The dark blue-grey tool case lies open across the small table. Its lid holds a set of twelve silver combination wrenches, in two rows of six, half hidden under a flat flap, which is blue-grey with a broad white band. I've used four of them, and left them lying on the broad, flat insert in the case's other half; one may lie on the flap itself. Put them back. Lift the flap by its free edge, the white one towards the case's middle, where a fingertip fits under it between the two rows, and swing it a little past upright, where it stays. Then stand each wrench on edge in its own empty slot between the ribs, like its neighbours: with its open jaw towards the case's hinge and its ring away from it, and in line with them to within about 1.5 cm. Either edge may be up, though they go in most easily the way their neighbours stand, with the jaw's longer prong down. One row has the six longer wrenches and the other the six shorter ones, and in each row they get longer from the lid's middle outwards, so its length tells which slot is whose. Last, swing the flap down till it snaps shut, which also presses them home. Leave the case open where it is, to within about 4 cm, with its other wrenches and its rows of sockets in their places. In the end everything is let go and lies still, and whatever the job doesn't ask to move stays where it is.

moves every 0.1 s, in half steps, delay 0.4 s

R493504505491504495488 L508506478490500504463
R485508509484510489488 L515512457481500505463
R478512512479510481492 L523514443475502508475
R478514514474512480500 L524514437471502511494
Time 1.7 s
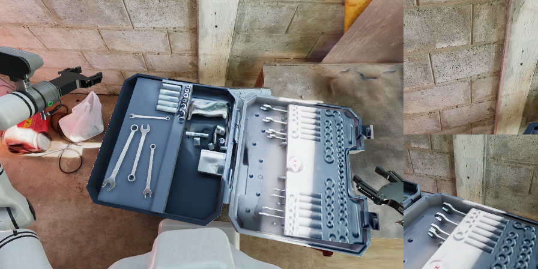C571 R602639273471558576594500535062e601630184 L417639346521560577596501473062e395628246

R486508511483506485500 L517506457481504509500
R486506511485506482500 L515506459483504509500
R482510513479512483500 L518516442475500508500
R482504511483504483500 L518510454481502507500
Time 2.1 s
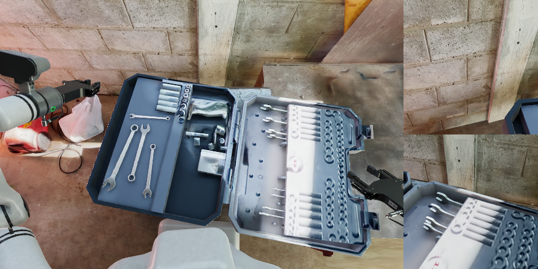C571 R599641275481569570596499527051e604626184 L420643336519572567596499473026e394624248

R484504513483506483500 L519506456481502507500
R480510514479510481500 L522514441473502509500e497454517
R484502513484504480500 L518508454479504508500e489454506
R486500515484504480500 L511506456481502509500
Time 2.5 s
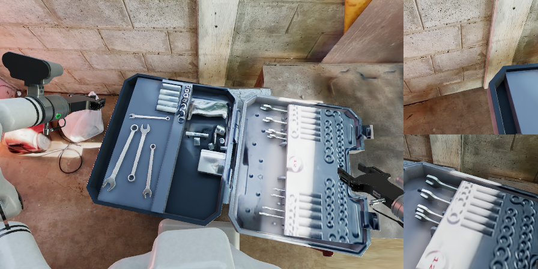C571 R595644277493579561598493520051e611614189 L424646326516582555596500472026e394617252

R482506515479510481500 L516512442475500508500
R487498517485506482500 L518510454479502508500
R487492520485506482500 L519510456481502507500e499458508
R479502518479510481500 L524514441475502508500e501454508
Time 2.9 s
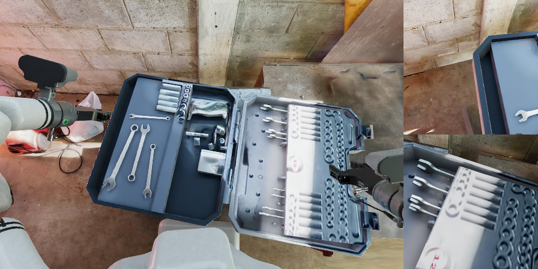C571 R591646278505587549598486514051e616597200 L428649316512591540596500471026e394610255

R484484527491504483500 L513504457481502507500
R475488531489506482500e468506631 L515510459481502505500
R464498528482510481500 L521522444475500506500e515478514
R460500525488502488500 L517518458481502505500e505472505
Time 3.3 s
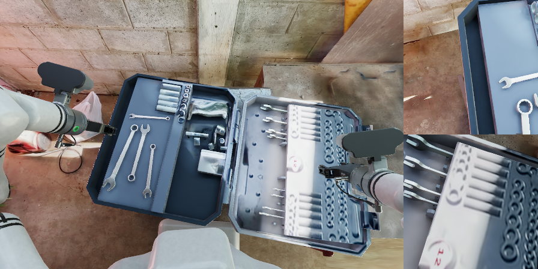C571 R588650279517593532597479509051e613576217 L432652304507597523596500471026e396605258

R457508520487504486500 L512526474489502504500
R467518508482516479500 L513546469487500504500
R463512510488504488500 L512536476490502504500
R465516508489508486500 L505512491e491476493
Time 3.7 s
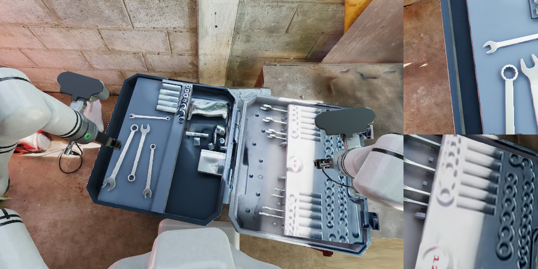C571 R585650282531593520594467504051e604573240 L436656294503600507595500470026e398601260

R468522503484518476500e404510569 Le486460488
R450528507481516475500e380512571 L497494507
R447524509484518476500 L499496504
R454524504484518476500
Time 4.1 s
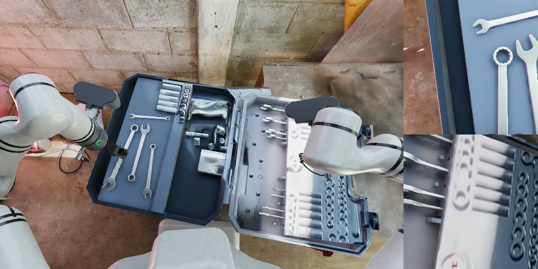C571 R580652284543590508590457499051e591578258 L438662288500600500595500469026e399601261

R462522503486514480500 Le493474493
R470518501489510484500e411514515 Le492470491
R482510501492506491500e442494504 L499496504
R480506503497504494500
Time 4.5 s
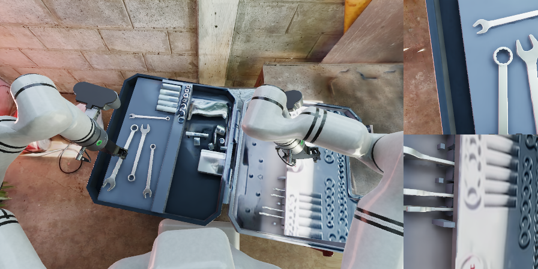C571 R573657285558581489580441492051e571582270 L438662289500600500595500470026e398597260

R484506503496506490500
R486508500494506491500
R488508500495506493500
R490506500495504493500 Le497482494
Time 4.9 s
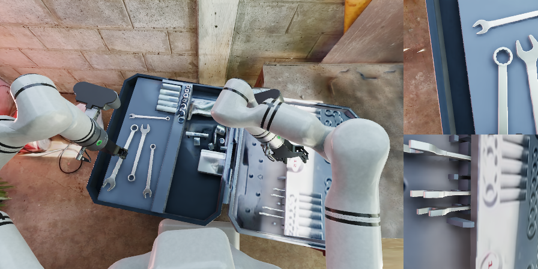C571 R568660285564574479574433491051e556586274 L438662289500600501595501470026e397594259

R490506500497504492500 Le497482494
R488506500497504492500
R492504501497504494500
R494502501
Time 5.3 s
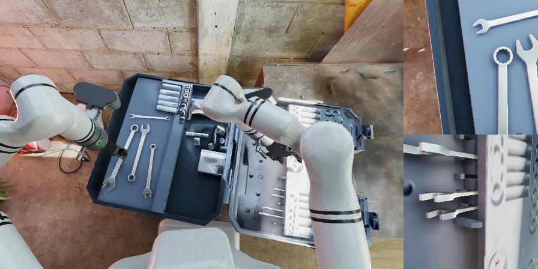C571 R565662285567569473570429490051e548590274 L438662289500600500595500470026e397593259

hold
hold
hold
hold
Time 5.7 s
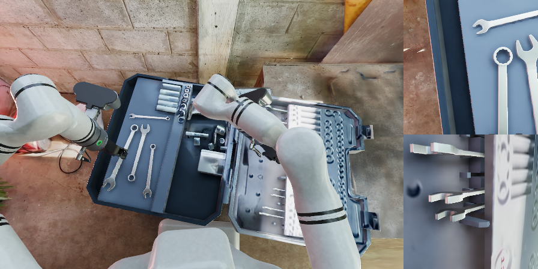C571 R564663285568566470567426490051e541594274 L438662289500600501595501470026e397592259

hold
hold
hold
R504504497 L500504500
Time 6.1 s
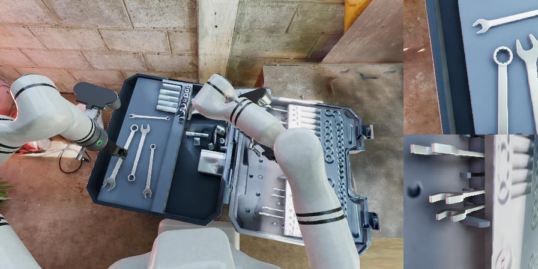C571 R564663285569566470566426490051e541594274 L438662289500600500595500470026e397591258

R508506497 L500508502
R510506498500498500500 L500510500498498498500
R510508498 L500512498
R510508496 L500514498
R510508496 L500514500
R506506497 L500510500
R506508497 L498508498
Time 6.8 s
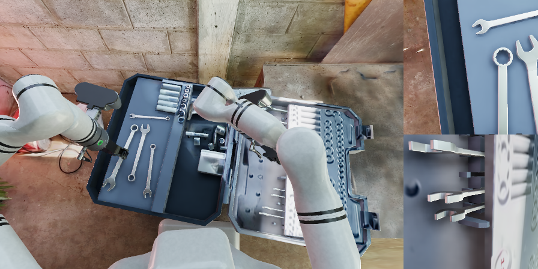C571 R565664285570565471566425491051e542595274 L438663289500600500595500470026e397592259

R508508497 L498508498
R510510496 L498510498
R508508497 L500508500
R508506497 L500506498
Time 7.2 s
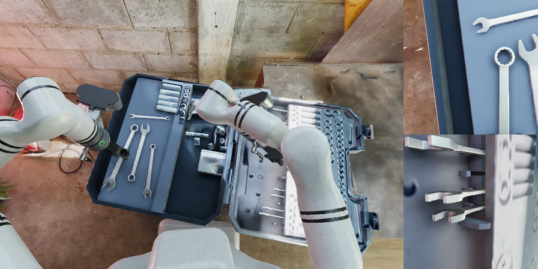C571 R566665284570565471566425491051e544595274 L438665289500600500595499470026e396593259

R510508496 L500504498
R510508496 L498504498
R508506497 L498504500
R508506497 L500504500
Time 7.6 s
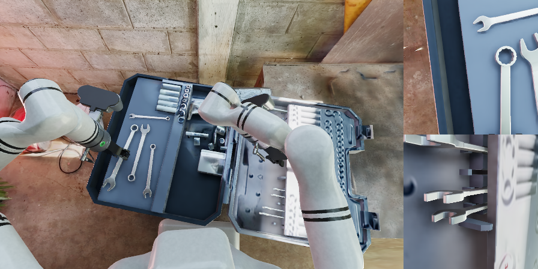C571 R567666284570565471566425491051e546595275 L438666289500600500595499470026e396594258

R510508496 L500504500
R510510496
R508508499
R504504499 L500504500
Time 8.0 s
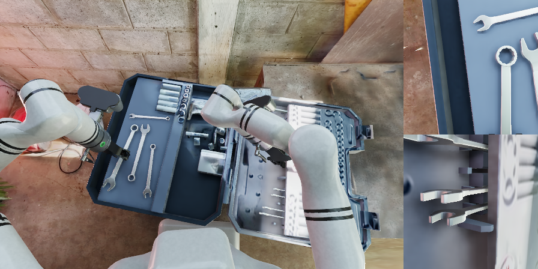C571 R569667283570565471566425491051e547595275 L438666289500600500595500470026e396594258

L500504500
L500504500
L500504500
L500506500
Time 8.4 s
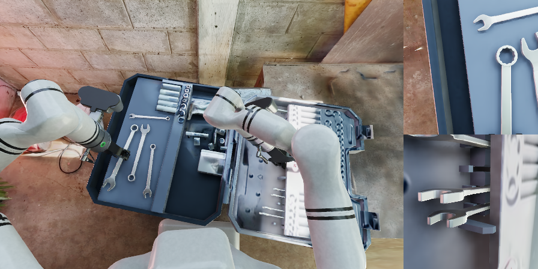C571 R570669283570565471566426491051e549596275 L438667289500600500595499470026e396594258

L500506500
L500504498
L500504498
L500500500
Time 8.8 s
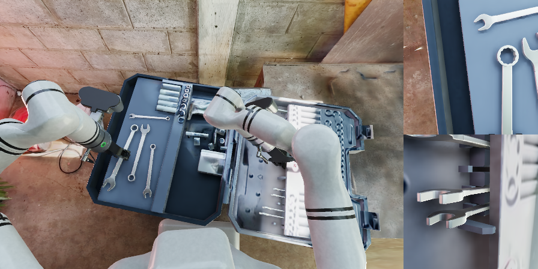C571 R570669283570565471566426491051e549596275 L438668289500600499596499470026e396595258

hold
L500498500
hold
hold
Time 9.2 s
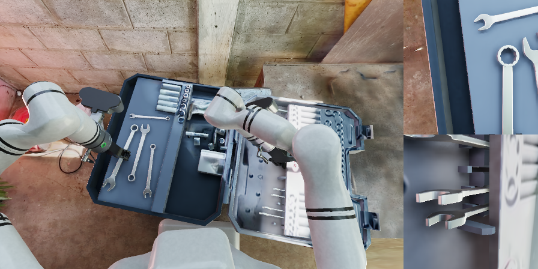C571 R570669283570566471566426490051e549596275 L438668289500600500595500470026e396595258

R506494499 L500500500500500500474
R510490500500500502500 L500502500500500500474
R514486500501500504500 L500502500500500500486
R514484498503500504500 L500502500500500500489
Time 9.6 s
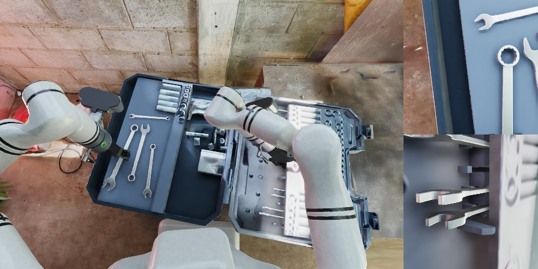C571 R570669283570566471566426490051e549596275 L438668289501600499596499471026e396595258

R512480498503498504500 L500502500500500500489
R514474498 L500502500500500500489
R514466498502500502500
R516462497502498502500
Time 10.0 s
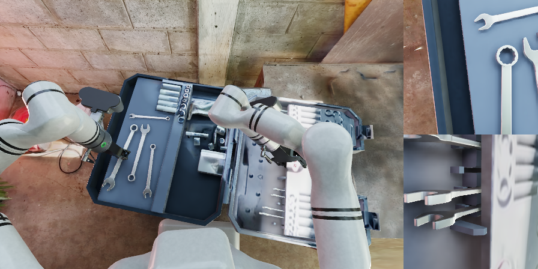C571 R572668283568568471568427490051e552593275 L438668289501600499596499471012e396595258

R518452499503498504500 L500484500
R508452501506496509500 L500466500
R512438500508496513500 L507452503502502498490
R514432502509496515500e547422466 L515450504501502496490
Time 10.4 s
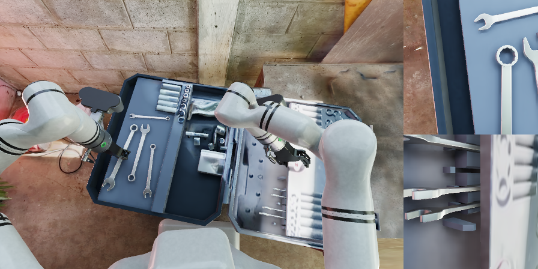C571 R573664282565571474571430490051e558588274 L438668289501600499596499471012e396595258

R524428500511496514500e551418457 L529458505498500490490
R528428499513496516500 L542468507495500485490
R524448500510498510500 L533478504496500489490
R532452498508498511500 L543484505495502485490
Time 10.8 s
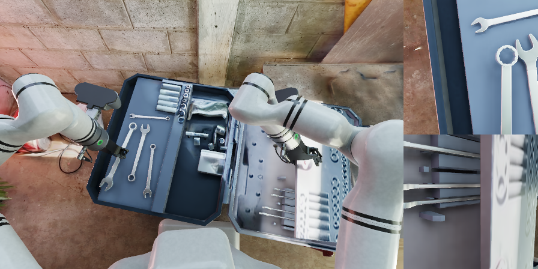C571 R575654282560577478577437490051e566579271 L439662289502600499595498470012e397592259

R540446497509496515500 L560486506492502479490
R542450495510500512500e546452437 L558490506495502481490
R546456494510500512500e543456432 L560490506495502481490e514504512
R550452495513498514500 L568488505492502477490e517508513
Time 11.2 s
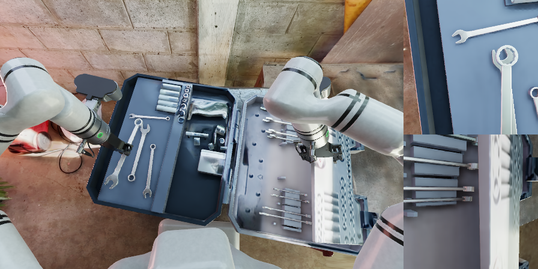C571 R579642281553583485583445489051e576566262 L445656290510599496595489470012e399590261

R548458496510500512500 L560488506494500479490
R552464493510500512500 L560490506494502479490
R559464492511500514500 L568490507492502475490
R557468492510502512500 L562490506492502479490
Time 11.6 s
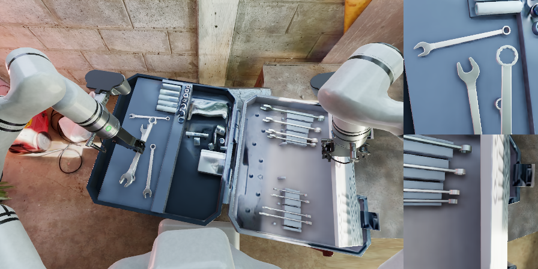C571 R587633280544589491589455489051e586559250 L457655291524597491592475470012e402592263

R559476492510504512500 L562488504492502479490
R563478491511500516500 L568486505492502475490
R559480490510504512500 L562488504494502479490
R561484489510506512500 L564488505492500479490
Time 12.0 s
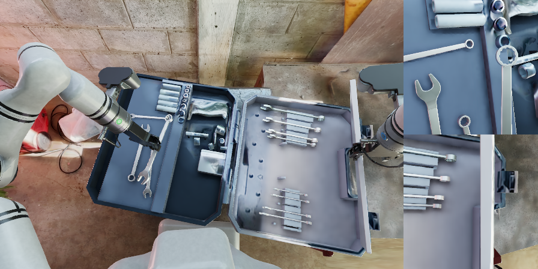C571 R598625279535593498593465489051e594555236 L469653292538591486587460471012e405595266

R565490489511500514500 L574486505492502475490
R559492488510504510500 L560488504494502479490
R551496489508504511500 L561488502492502479490
R552500493508502513500 L570486506492502475490
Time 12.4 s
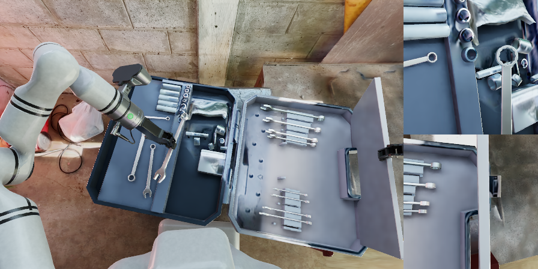C571 R609621278526597505596475488051e598554224 L480652293550584481580446473012e409599268

R545502492508504509500 L560488504492502479490
R535504494505504507500 L559486502492500479490
R532504495505502507500 L572484504492500475490
R528504495503502506500 L560486504492502479490
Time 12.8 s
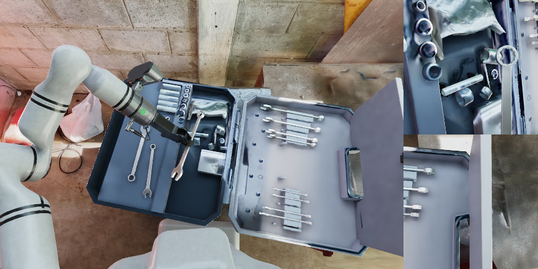C571 R620620276517598511598485488051e599553217 L493650294562574476570433475012e415603270

R520502497 L561490500493502481490
R514504498503500504500 L567490499492502479490
R508506497 L550492497495502485490
R505490495 L542498495496500490490
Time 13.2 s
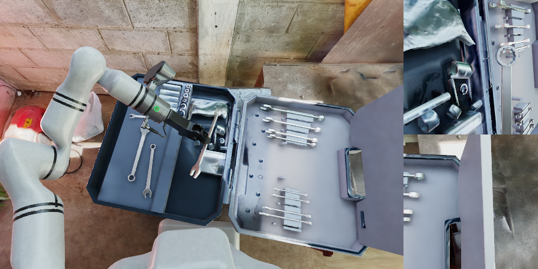C571 R627621275512598515599491486051e599553215 L505648295573563472559422478012e421608272

R499478496 L543498493498500490490
R498478500 L539500491497502492490
R496478501 L523492494
R496478499 L512486498
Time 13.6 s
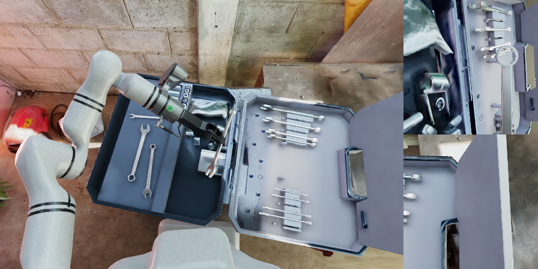C571 R630621275510598516599493486051e599553215 L515648295578554470551416481012e427611273

R496480499 L508484499
R496484501 L508484499
R496488501 L506486497
R496490501 L506486499e500506498
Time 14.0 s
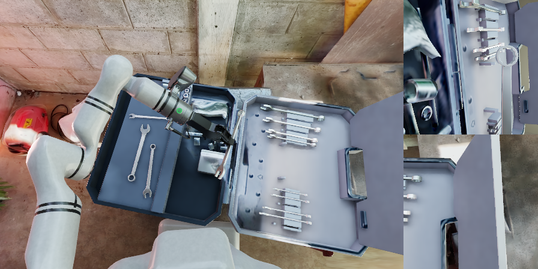C571 R630617274510598516599493485051e599553216 L520648294580551468548414482012e430613274

R498490500 L504486501
R496488501 L506490497
R496488501 L506490497
R498494502 L504490497
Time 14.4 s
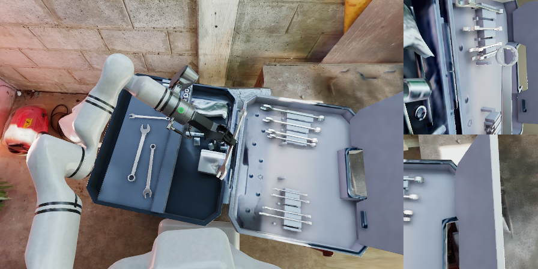C571 R629613273510598516599493485051e599554216 L521647294580551468548414482012e431612274

L504492497
L502492500
L502494502
L502494502
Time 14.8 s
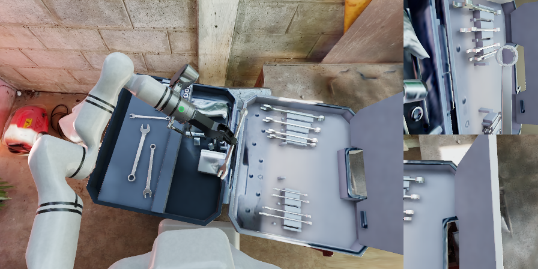C571 R629611273510598516599493485051e599554217 L522646294580551468548414482012e432612274

L502494500
L502496500
hold
hold
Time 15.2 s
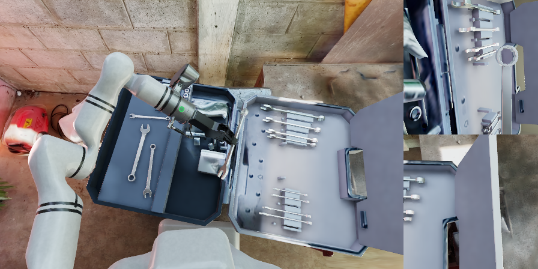C571 R629611273510598516599493485051e599554218 L522646294580551468548414482012e432612274

hold
R469500499500500500472
R441500500500500500472
R429500502500498502482
R431504502501500504500
